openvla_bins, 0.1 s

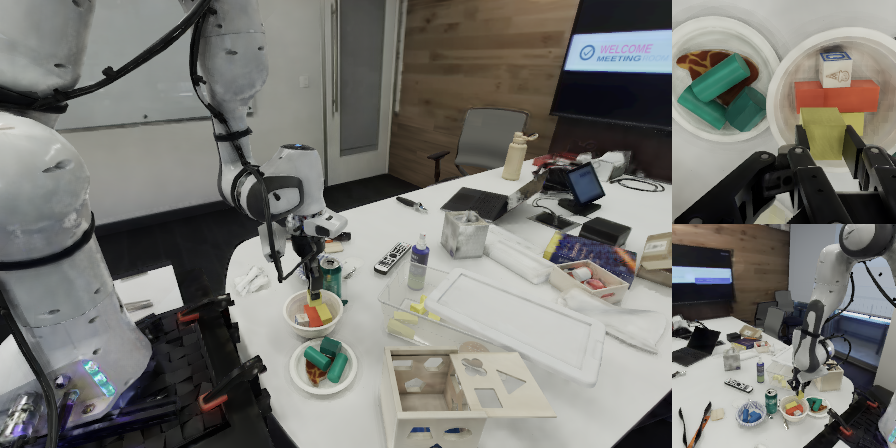R -54 161 779, 5 91 42, -29 -39 88, 29. Camera 636, 0 -89 -46

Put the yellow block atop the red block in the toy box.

136 128 120 129 124 125 0
